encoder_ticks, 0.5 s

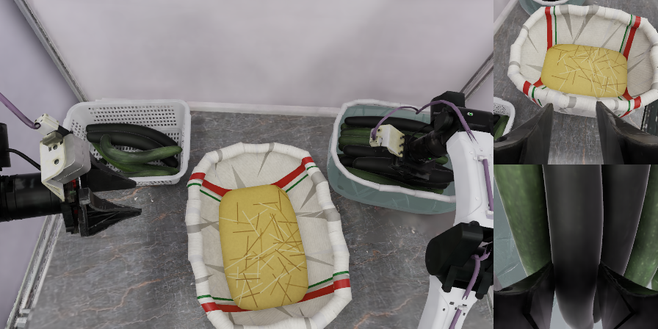R joints -12 136 138 -83 -14 -86, 482 -392 128, 19 22 -96, 96 -26 13, 39. L joints 6 89 119 -89 68 56, 281 191 414, 29 -90 -32, -95 -32 2, 43. Camera 70 20 888, 49 -1 -87, 0 -100 1
1914,3601,3618,1106,1884,1073,39,2119,3056,3401,1034,2819,2687,43

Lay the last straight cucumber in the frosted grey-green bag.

1913,3583,3567,1147,1843,1059,52,2119,3056,3401,1034,2819,2687,43
